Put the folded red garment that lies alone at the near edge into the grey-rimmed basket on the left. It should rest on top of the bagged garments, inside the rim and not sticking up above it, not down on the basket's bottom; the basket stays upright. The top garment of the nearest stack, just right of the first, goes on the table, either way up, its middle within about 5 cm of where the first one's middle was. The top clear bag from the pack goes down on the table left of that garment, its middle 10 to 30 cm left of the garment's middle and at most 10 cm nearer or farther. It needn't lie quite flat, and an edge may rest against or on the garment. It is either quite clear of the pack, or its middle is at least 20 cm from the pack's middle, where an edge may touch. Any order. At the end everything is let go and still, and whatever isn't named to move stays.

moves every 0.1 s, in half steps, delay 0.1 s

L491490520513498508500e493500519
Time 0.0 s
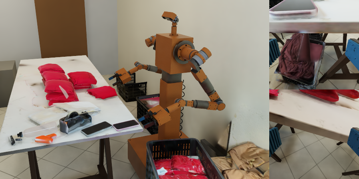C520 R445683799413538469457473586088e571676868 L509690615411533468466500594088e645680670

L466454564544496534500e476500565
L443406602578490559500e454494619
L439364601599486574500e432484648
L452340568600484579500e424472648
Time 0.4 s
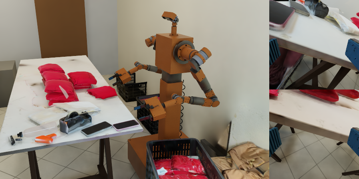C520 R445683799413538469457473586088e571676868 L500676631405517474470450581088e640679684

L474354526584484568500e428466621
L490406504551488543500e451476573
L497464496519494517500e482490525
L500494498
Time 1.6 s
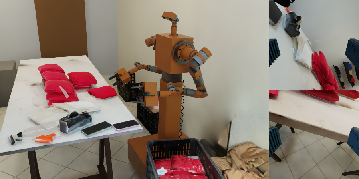C520 R445683799413538469457473586088e571676868 L491651639405492469496407537088e624675705

L410502581520530501500e440532469
L392498608524540498500e421536460
L385492632524546496500e404536454
L386486648523550492500e390532446
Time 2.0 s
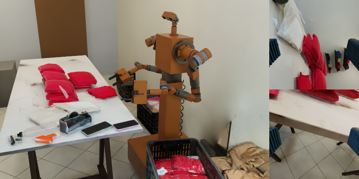C520 R445683799413538469457473586088e571676868 L469652663400497498502402519088e608681698

L395484656518552485500e377526440
L411484658511552480500e371514437
L431488651504548475500e369502438
L448496634498544472500e371490437
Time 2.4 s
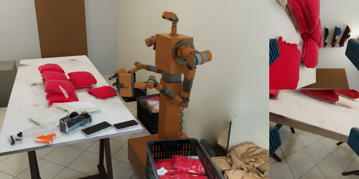C520 R445683799413538469457473586088e571676868 L451651695406510533492401509088e586685687

L463502613491538471500e375478439
L475508585485530470500e384470443
L483514559483522470500e395464450
L489512534482514475500e412462457
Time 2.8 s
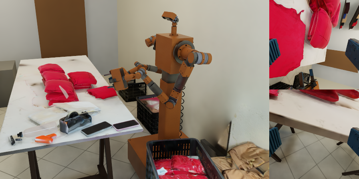C520 R445683799413538469457473586088e571676868 L445654718424535555472406520088e561681675

L493510517482510478500e428464465
L495506507485506484500e448470476
L496502503491502491500e472482486
Le491494493
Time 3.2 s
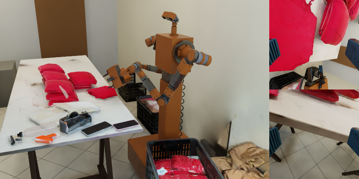C520 R445683799413538469457473586088e571676868 L444657722435553554459415533088e547674668

hold
hold
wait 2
L500530500
L500560500
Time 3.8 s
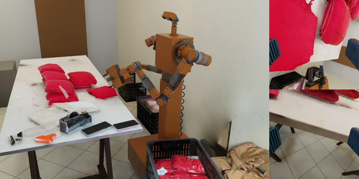C520 R445683799413538469457473586088e571676868 L443658722434552554460415533088e547674667

L504552497
L504536497
L500536500
L517522505500490500500
